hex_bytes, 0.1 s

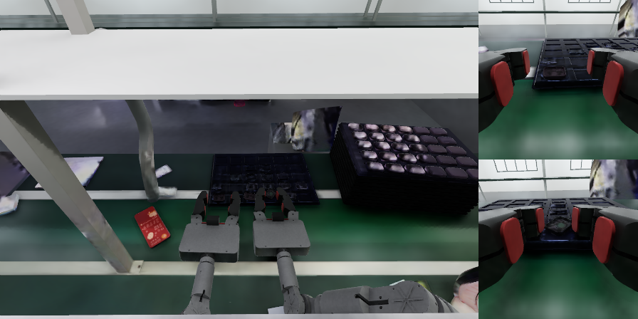R 128 754 614, -1 18 98, 100 1 1, 59. L -84 732 576, 4 24 97, 100 4 -5, 106. Base. Camera 1529, 0 68 74, 100 1 0

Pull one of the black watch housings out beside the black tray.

80D82882E7F47FF80173580080080080080080000E800800800
